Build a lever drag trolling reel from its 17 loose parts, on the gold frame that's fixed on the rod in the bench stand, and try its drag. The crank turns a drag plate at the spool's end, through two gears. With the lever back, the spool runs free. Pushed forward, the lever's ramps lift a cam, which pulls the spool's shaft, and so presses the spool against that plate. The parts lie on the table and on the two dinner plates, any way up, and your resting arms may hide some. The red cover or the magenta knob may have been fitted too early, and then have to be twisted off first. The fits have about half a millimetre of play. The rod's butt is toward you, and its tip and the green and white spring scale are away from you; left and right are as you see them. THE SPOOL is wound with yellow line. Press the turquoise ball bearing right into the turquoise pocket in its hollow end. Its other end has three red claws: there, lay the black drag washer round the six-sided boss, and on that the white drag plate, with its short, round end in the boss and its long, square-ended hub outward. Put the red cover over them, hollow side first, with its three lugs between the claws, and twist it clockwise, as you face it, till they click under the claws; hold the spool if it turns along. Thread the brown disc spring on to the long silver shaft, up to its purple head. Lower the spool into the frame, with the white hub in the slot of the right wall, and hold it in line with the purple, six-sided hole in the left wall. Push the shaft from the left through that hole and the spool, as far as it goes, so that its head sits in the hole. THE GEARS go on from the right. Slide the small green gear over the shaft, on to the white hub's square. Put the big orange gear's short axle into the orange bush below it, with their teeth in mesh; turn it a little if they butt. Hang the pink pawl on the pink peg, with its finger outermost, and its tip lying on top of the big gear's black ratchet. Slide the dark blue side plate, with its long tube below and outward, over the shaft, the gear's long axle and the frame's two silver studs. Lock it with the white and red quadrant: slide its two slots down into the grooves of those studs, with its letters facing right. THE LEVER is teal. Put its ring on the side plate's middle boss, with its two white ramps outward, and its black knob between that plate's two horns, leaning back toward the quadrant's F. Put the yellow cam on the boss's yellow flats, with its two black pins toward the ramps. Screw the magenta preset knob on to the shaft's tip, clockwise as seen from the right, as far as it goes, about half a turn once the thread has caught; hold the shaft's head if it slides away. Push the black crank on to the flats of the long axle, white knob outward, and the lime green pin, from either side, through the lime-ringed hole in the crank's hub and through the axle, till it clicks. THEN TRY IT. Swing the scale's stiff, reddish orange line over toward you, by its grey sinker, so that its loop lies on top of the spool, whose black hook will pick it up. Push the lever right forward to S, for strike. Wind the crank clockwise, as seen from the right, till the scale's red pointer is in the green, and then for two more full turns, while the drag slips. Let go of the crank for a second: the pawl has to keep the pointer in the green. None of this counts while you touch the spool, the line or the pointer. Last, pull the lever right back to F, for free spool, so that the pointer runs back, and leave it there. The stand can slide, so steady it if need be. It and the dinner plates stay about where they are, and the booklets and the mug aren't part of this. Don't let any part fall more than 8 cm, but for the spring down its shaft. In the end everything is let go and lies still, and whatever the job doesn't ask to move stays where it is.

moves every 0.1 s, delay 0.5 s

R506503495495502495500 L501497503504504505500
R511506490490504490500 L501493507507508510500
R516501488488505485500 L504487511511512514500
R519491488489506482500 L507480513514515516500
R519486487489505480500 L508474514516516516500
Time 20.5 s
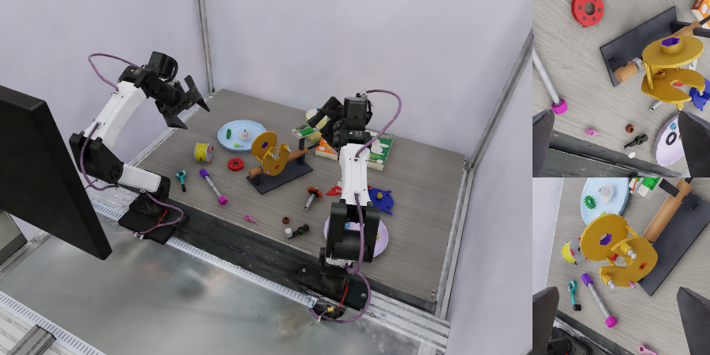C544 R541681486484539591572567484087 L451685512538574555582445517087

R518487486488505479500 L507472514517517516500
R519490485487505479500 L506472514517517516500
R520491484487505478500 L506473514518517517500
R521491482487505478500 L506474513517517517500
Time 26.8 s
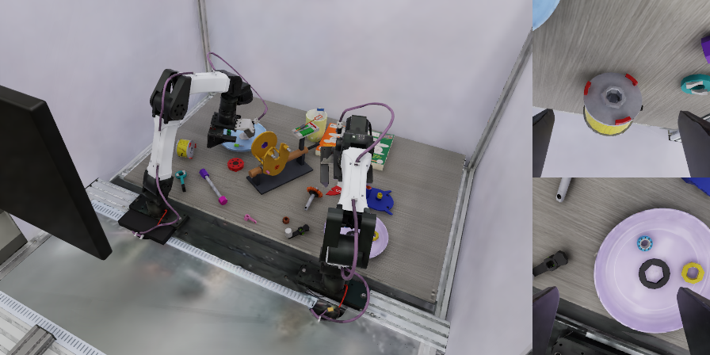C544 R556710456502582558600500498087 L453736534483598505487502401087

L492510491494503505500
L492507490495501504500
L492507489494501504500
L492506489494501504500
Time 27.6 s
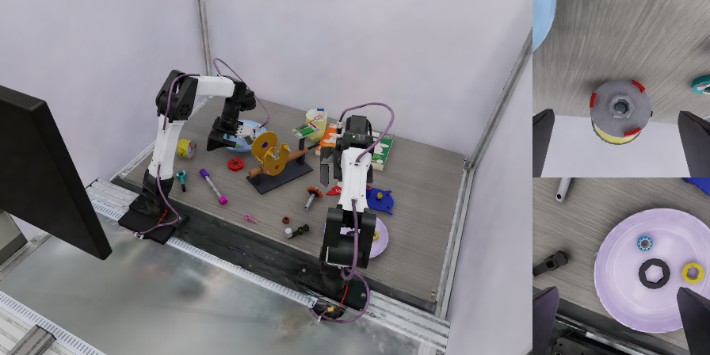C544 R556710456502582558600500498087 L453740535478597503480498402087

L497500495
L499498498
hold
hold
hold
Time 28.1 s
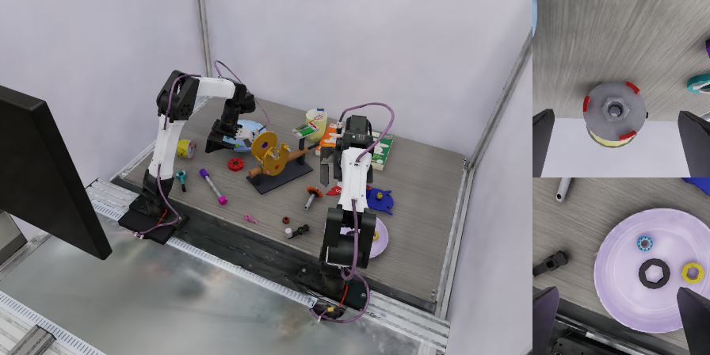C544 R556710456502582558600500498087 L451742533475597499480494402087

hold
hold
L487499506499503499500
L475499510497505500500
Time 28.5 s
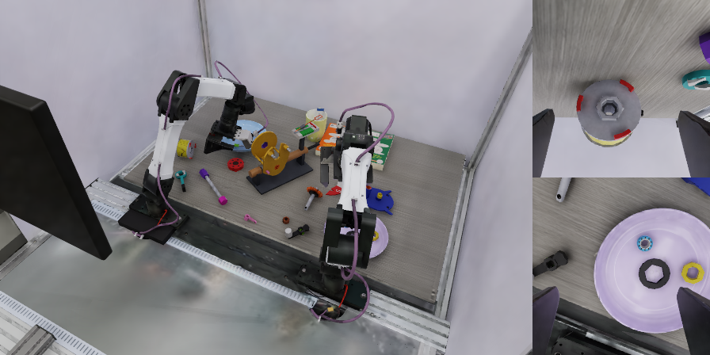C544 R556710456502582558600500498087 L450742532474596498480493402087

L470499511496507500500
L467497513498505499500
L472495512499505498500
L478493510501504498500
L483492510502504498500
L486493509503503498500
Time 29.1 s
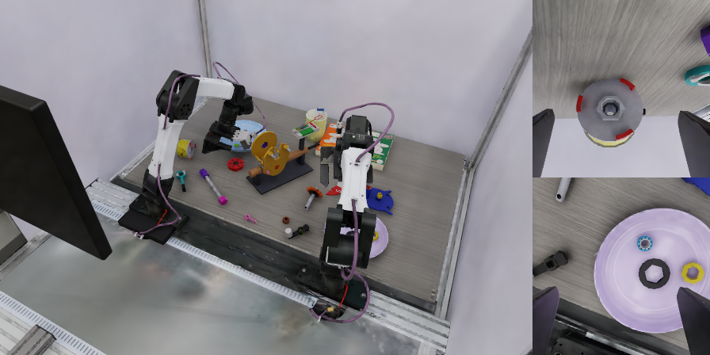C544 R556710456502582558600500498087 L446743533472596495477488404087

L488494508503502498500
L488494508504501498500
L488493509504501498500
L488493509504501499500
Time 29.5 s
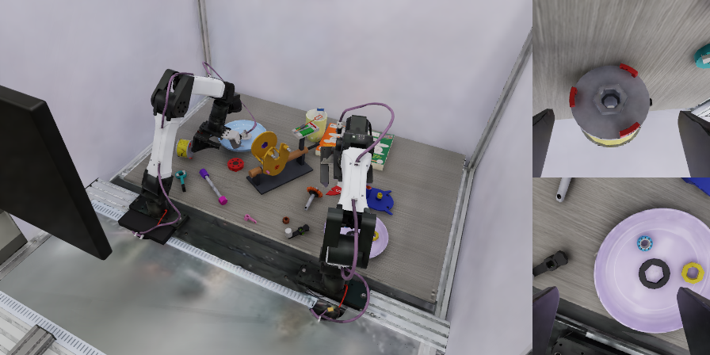C544 R556710456502582558600500498087 L438743535472596491474483405087

L490493509504501499500
L492493507504501499500
L495494506505500499500
L496493506505500499500
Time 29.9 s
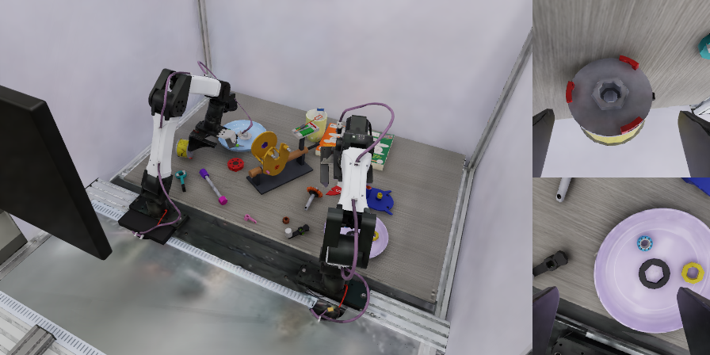C544 R556710456502582558600500498087 L435743535473596489472481406087

L497493506505500499500
L497493506505500499500
L497494505505499499500
L498496504503499500500
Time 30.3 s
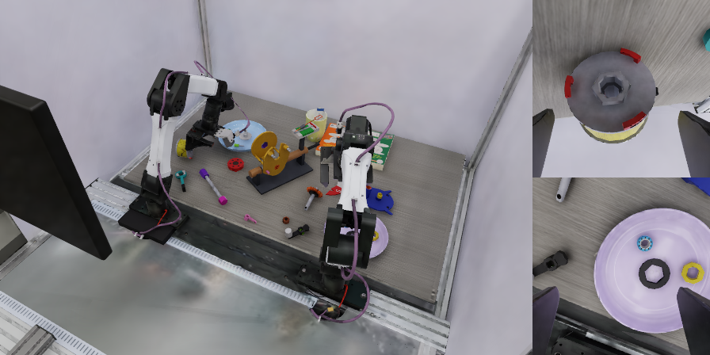C544 R556710456502582558600500498087 L433743536473596489471481406087

L499500502
hold
L501502500
hold
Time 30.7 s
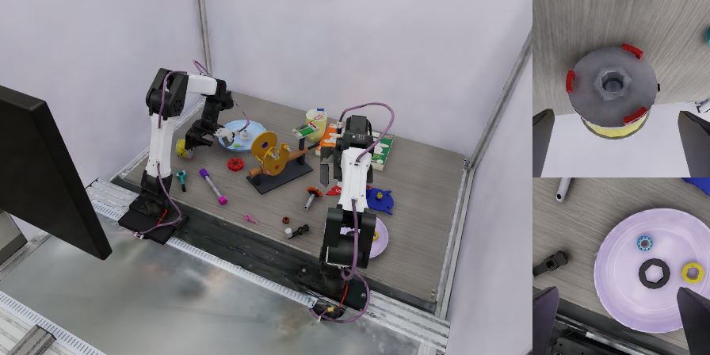C544 R556710456502582558600500498087 L432741537474596492471484406087

L500502500
hold
hold
hold
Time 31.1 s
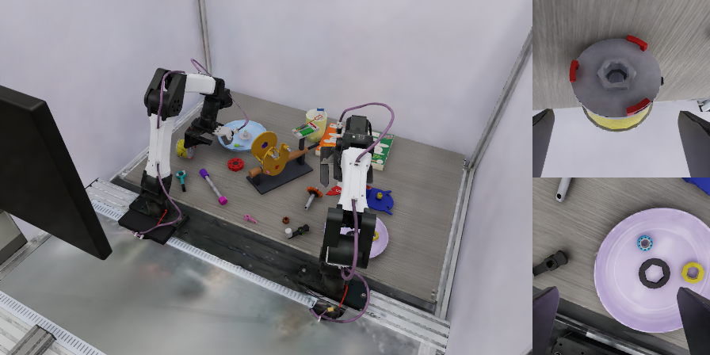C544 R556710456501582558600500498087 L432741538474596493471485405087

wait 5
L500508502502500499500
L499515504503500498500
L498520505503500498500
L497517503
L498515501
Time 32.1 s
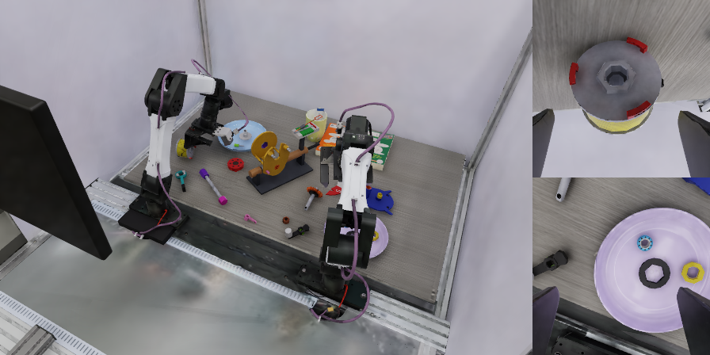C544 R556710456501582558600500498087 L432741537473596492471485406087

L498514499
L496514496499501501500
L495513495
L495512496498501501500
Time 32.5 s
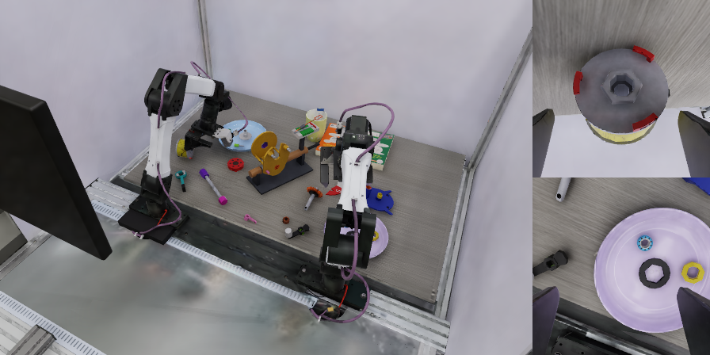C544 R556710456501582558600500498087 L431745538475597494472487405087

L495512495
L495511495
L496509496
L497507496
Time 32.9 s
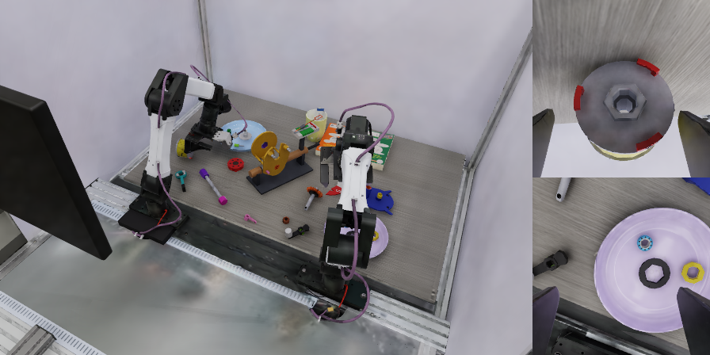C544 R556710456501582558600500498087 L431748538475597495472488405087

L498505498
L498504498
L498504497
L498504497
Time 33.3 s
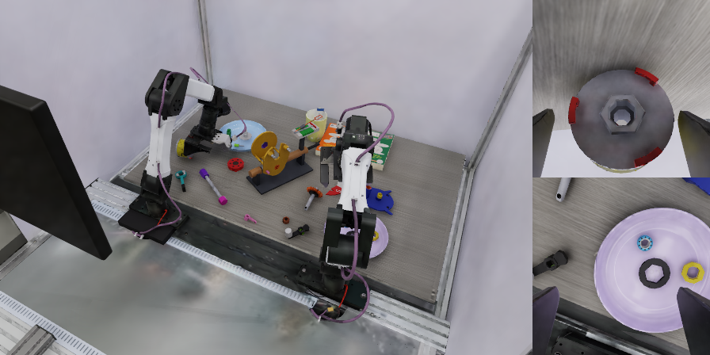C544 R556710456501582558600500498087 L430750537474596494473486405087

L498503497
L499502499
hold
hold
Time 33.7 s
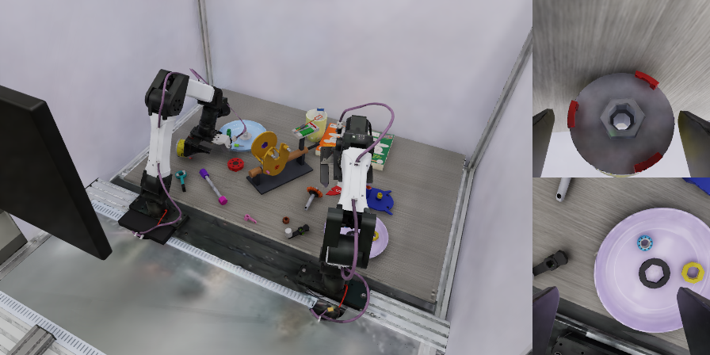C544 R556710456501582558600500498087 L430751538475597494473487405087

hold
L499500499499500500460
L499500499499500500460
L500500499499500500460
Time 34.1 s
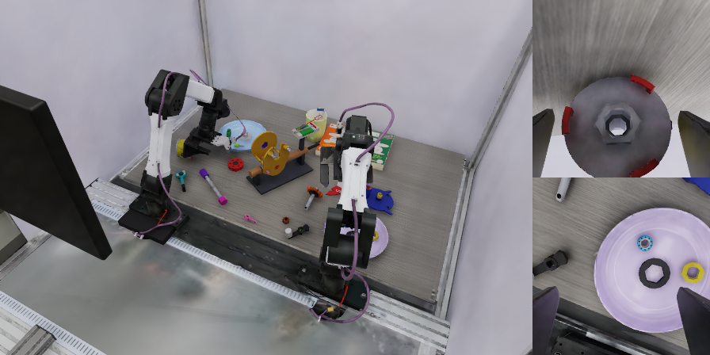C544 R556710456501582558600500498087 L429751537474596493472486405087

L500500499500500500460
L500500499500500500460
L500500499500500500460
hold
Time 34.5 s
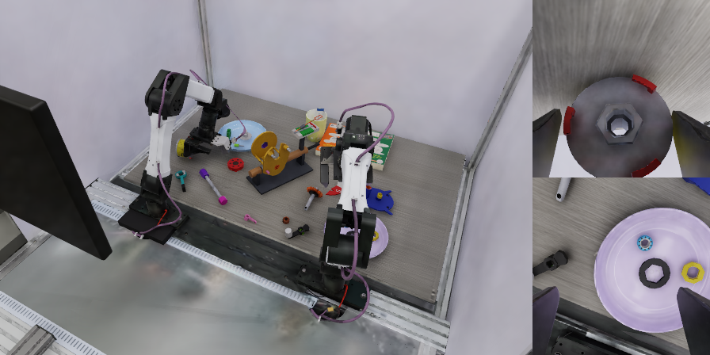C544 R556710456501582558600500498087 L429752537474596493471486405072

hold
hold
hold
L503488494497500498490
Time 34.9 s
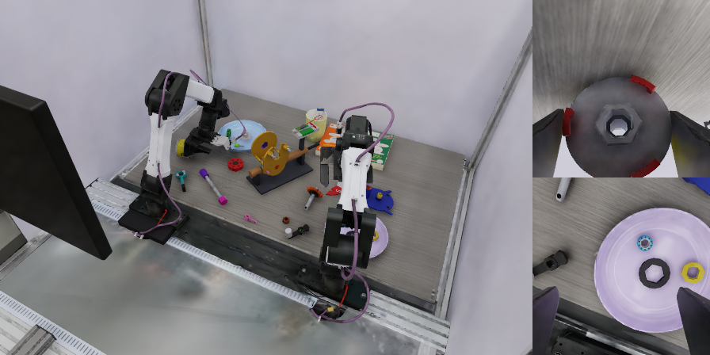C544 R556710456501582558600500498087 L429752537474596493471486405072

L505476488494500497490
L513464481493501491490
L522452479494501485490
L531449478496502478490
L536451475497502475490
L538460470495503474490
L540467466493504474490
L540472465492504474490
L539474463491504473490
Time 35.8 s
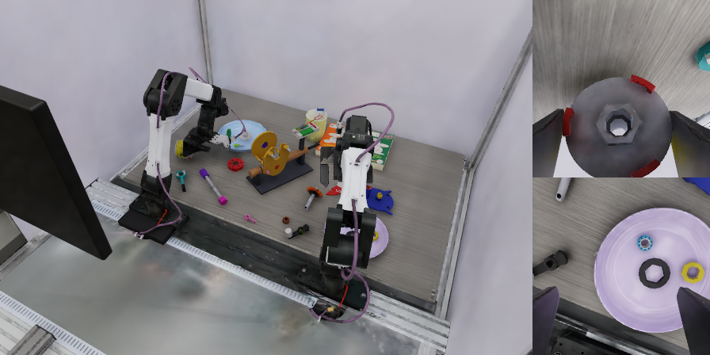C544 R556710456501582558600500498087 L432745531482597486471481406072

L538477462491503473490
L538478461491503473490
L539480461491504472490
L541481462492504471490
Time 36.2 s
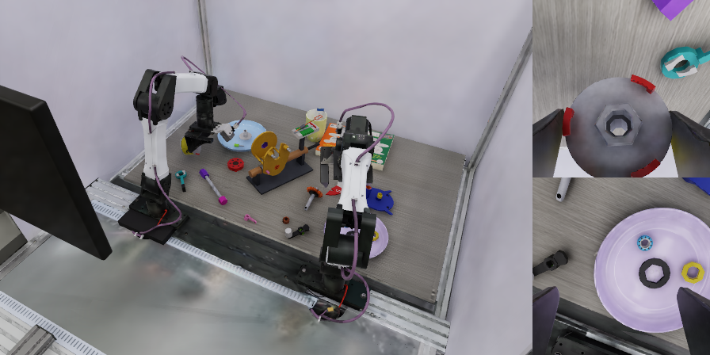C544 R556710456501582558600500498087 L441736524503598483465485408072

L542482463492504471490
L544483466493503470490
L546484469494503469490
L547485470494503468490
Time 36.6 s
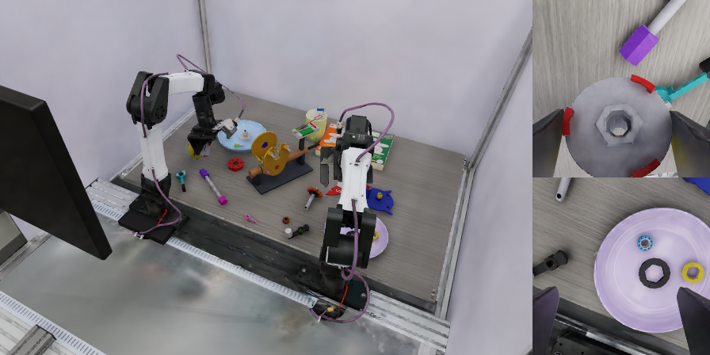C544 R556710456501582558600500498087 L449732515523594475460486410072

L547486471494503467490
L548486473495503466490
L549487474495502466490
L551486475495502465490
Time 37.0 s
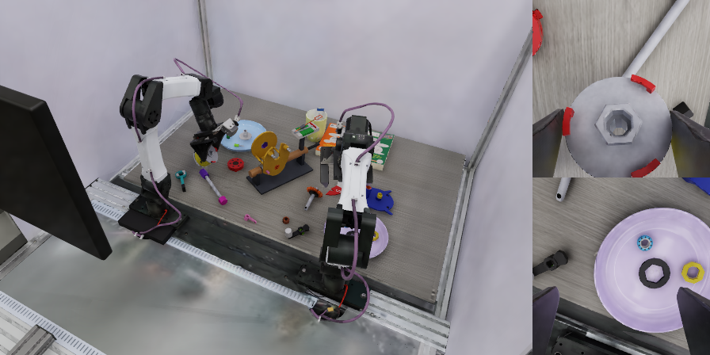C544 R556710456501582558600500498087 L457730504541585466455487412072

L552486476495501465490
L553485478494501464490
L555483480495502463490
L556480482496503461490
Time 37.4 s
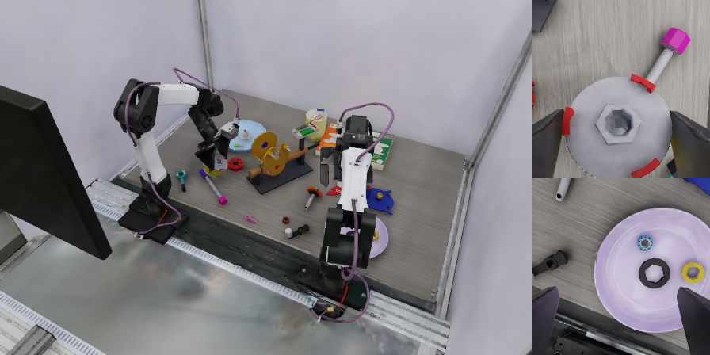C544 R556710456501582558600500498087 L465732495557572460450492414072

L547485481496503466490
L536488480495504472490
L527489481495505477490
L523488484495506480490
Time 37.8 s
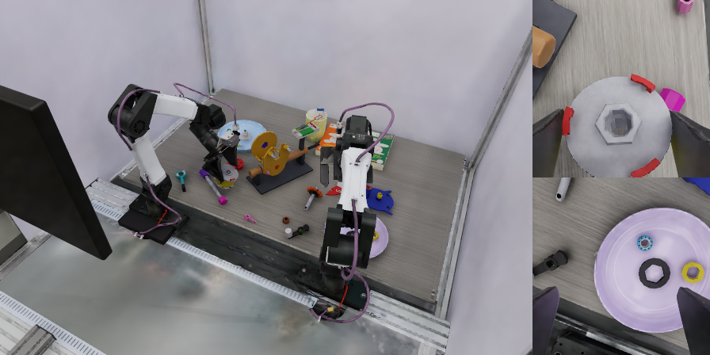C544 R556710456501582558600500498087 L473735487569557456448497415072

L519485488496505483490
L516488491496505486490
L514488493497505488490
L512491493497505489490
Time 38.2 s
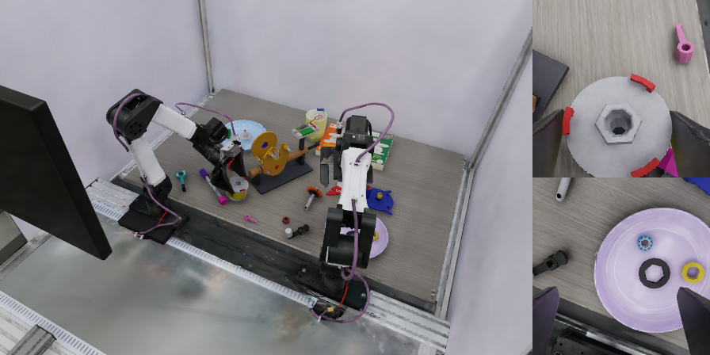C544 R556710456501582558600500498087 L482740478579539453448503415072

L510492492497505491490
L508492492498505491490
L507495492497505493490
L506497491497504494490
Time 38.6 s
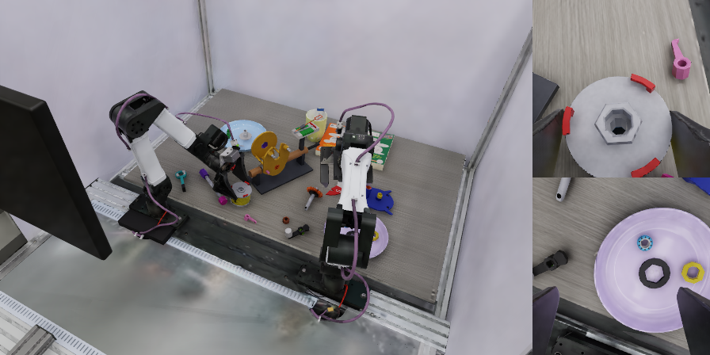C544 R556710456501582558600500498087 L484742476581533452448504415072

L505499491497504496490
L503499492497503497490
L503498493497503499490
L502498494497502499490
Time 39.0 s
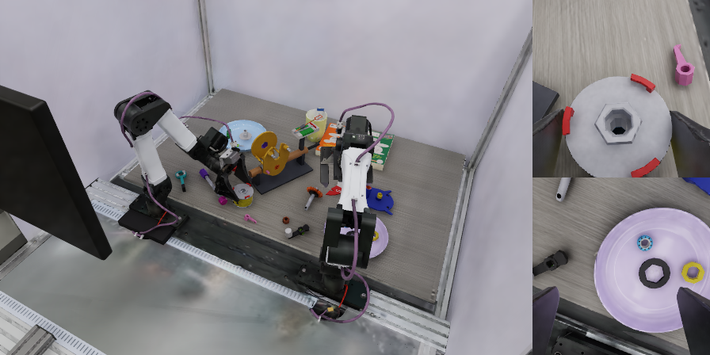C544 R556710456501582558600500498087 L485743475582529451447506415072

L502498494498502500490
L502498494498502500490
L501498494498502500490
L501498496
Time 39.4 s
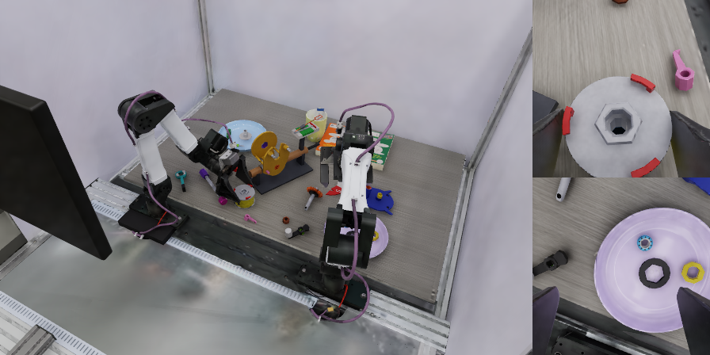C544 R556710456501582558600500498087 L486743474582525449446507416072

L501498498
L501498499
L501498499
hold
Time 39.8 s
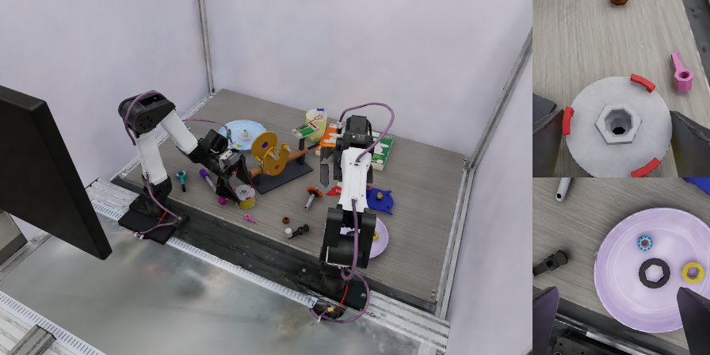C544 R556710456501582558600500498087 L486743473582525448445506417072

hold
hold
hold
L500499499499501499516
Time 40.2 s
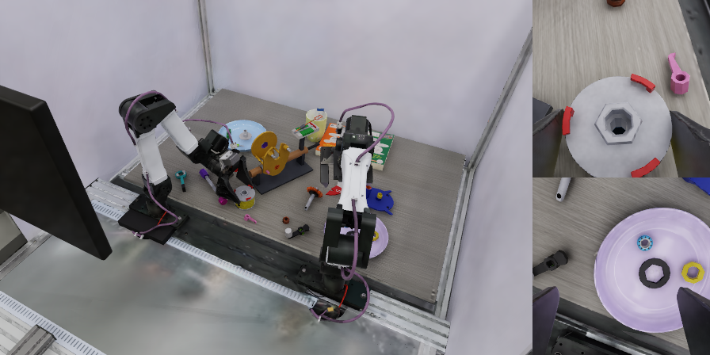C544 R556710456501582558600500498087 L486743473582525448445505417072

L500499499499501499516
L500498500500501499516
L501497501
L501497501
L501497502
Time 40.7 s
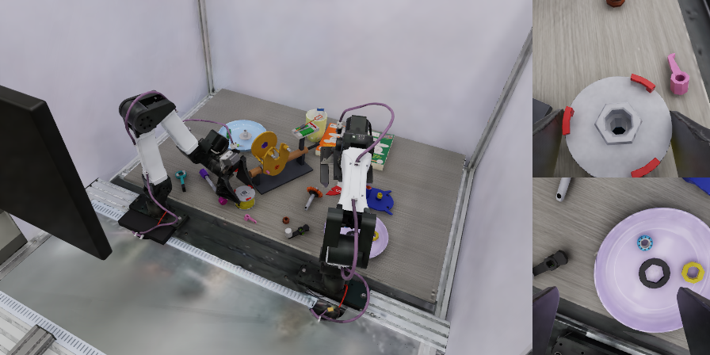C544 R556710456501582558600500498087 L486743473582525448445505417072

L502497502
L502497502
L502497502
L502497502
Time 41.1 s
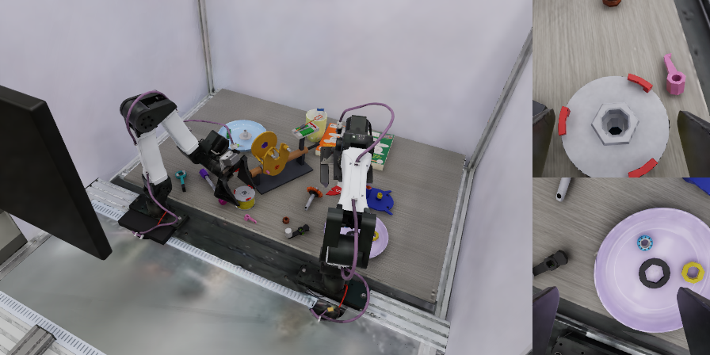C544 R556710456501582558600500498087 L486743472581525447445503417086

L502498502
L501498502
L501499502
L501499502
L501499502
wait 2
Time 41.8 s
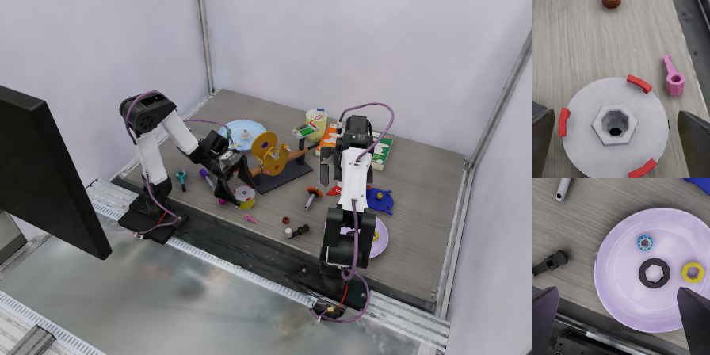C544 R556710456501582558600500498087 L486743472581524447444504417086

hold
hold
hold
R505512497494496498480 L489498501498500503500
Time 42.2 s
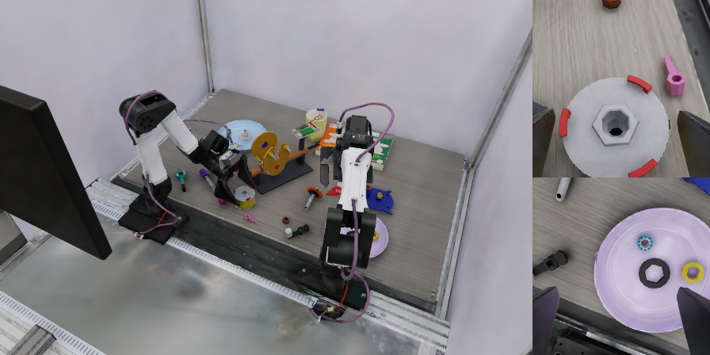C544 R556710456501582558600500498087 L486743472581524447444505417086

R510524494488492496480 L477495503496501505500
R515537490482490495486 L474488511497499506500
R517545487479489495500 L474485517497496506500
R513537488482490496500 L478490509496497506500
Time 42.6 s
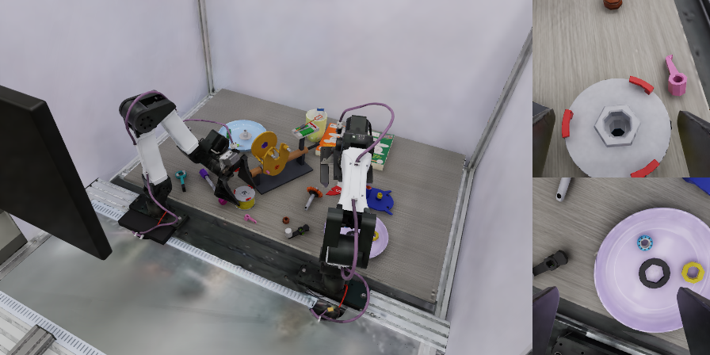C544 R556710456501582558600500498087 L486743473581524447444505417086

R513535488483490496500 L479493512495494507500
R514531489485490496500 L481493519495491507500
R514532489485491496500 L484492524496490507500
R514535488483492497500 L486491532497488507460
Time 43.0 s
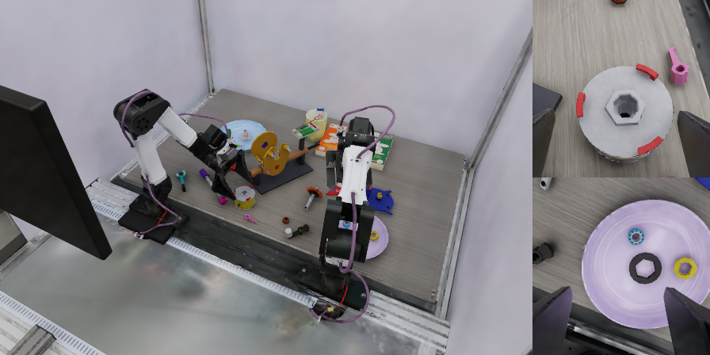C544 R560719454501589546600497502067 L483739479582527450446506416086

R514534489484492497500 L487494534498486509460
R514532490485493497500 L486497536498485510463
R514535489484492497500 L486501539497483512490
R515535488483492497500 L486501542497482513494
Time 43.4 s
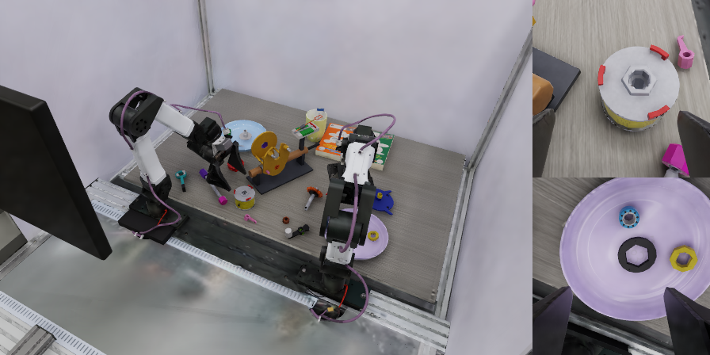C544 R563730450499595530599498510067 L479735486585529456454502411086

R514533488484492498500 L487502540496482513500
R511522491489494498500 L488504542495480513500
R507511494494495498500 L488507543494479514500
R504502497498496498500 L489509540495480513500
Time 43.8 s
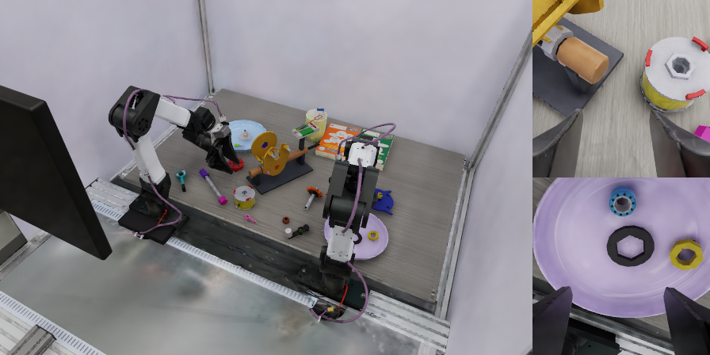C544 R566740446498599514599500515067 L477731498589532468465503406040

R502501497499497498500 L491509546496479512500
R501501496498497499500 L491509549497477512500
R501501495498498499500 L493509545497479511500
R501500495 L493509549498477511500
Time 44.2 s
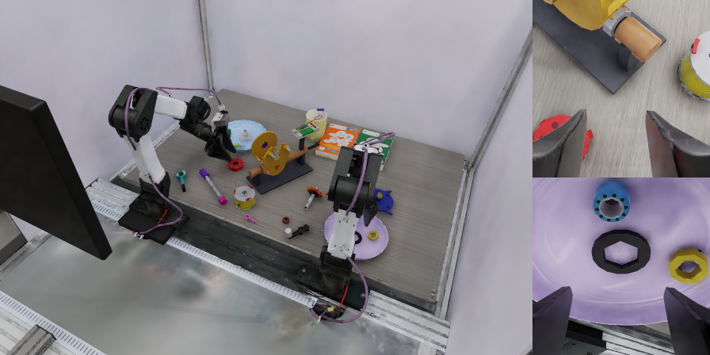C544 R569748443498600501598502520067 L475728509590539482480501402040

R500500495 L494510552498476511500
R500500497 L494510545499479510500
R499500497 L495512549499477510500
R499500497 L495513551499475511500
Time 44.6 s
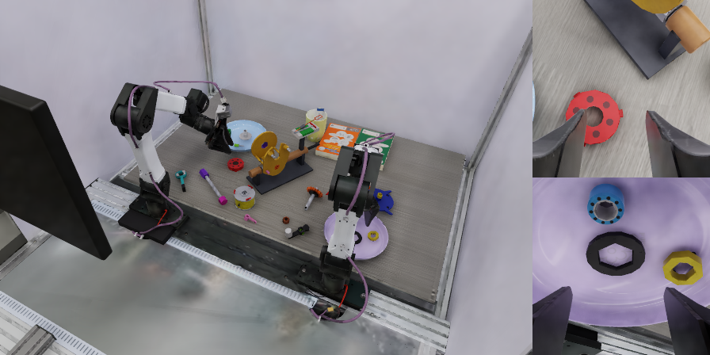C544 R570748444499600501598501521067 L475728521588547496496498400040

R499499498 L496511544500478509500
R499499498 L499512547500477510500
L500513549500475510500
L501512542501479508500
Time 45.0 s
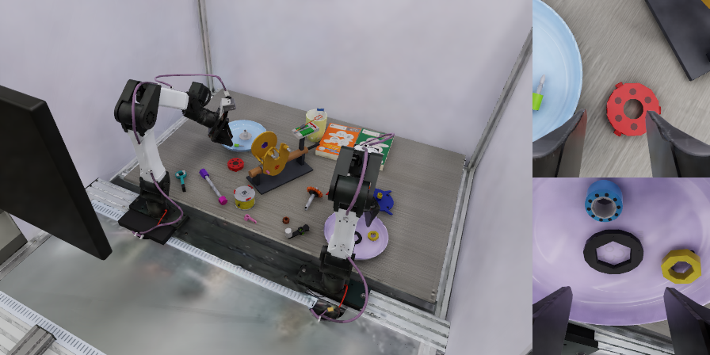C544 R570749443500600501598500522067 L475730532584554509512498401040

L503514541501480508500
L503514536501482507500
L506512537502483506500
L505509531502486505500
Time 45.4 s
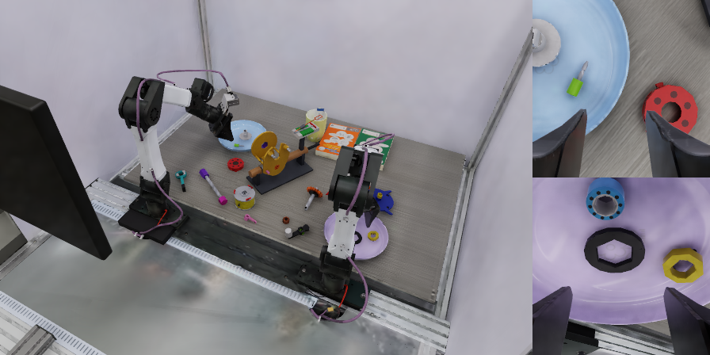C544 R570749442499600500598501522067 L476732544576561523530498405040

L503509526502487504500
L503508525502488504500
L503508524502488503500
L504509522502489503500
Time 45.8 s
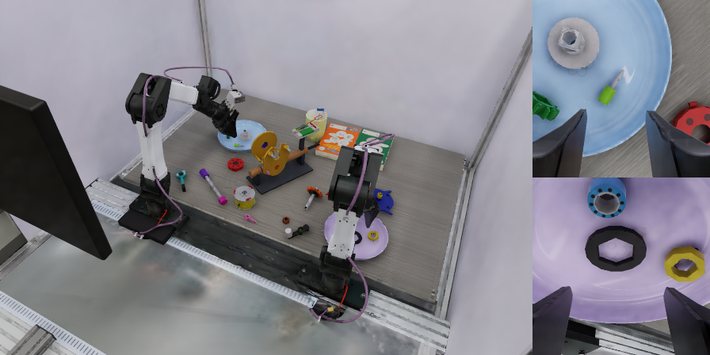C544 R570749442499600499598501522067 L478735553568566531541500409040

L503508521503489503500
L503507521503490503500
L503507521503490502500
L503506520503491502500
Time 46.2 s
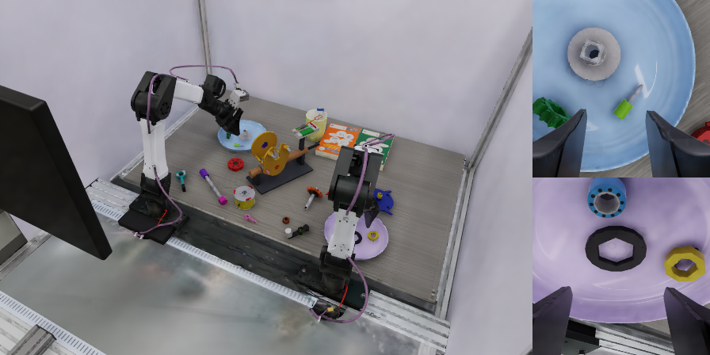C544 R570749442499600499598501522067 L480737557564568536547501412040

L501506517503492502500
L501504515503493501500
L501503513503494501500
L500502513503494500500
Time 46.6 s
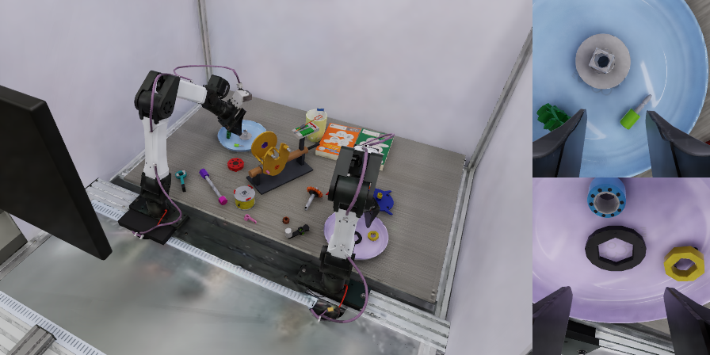C544 R570749442499600500598501522067 L481739560561570538551502414040

L500503513503494500500
L500503512503494500500
L501502511503495500500
L500501507502497500500
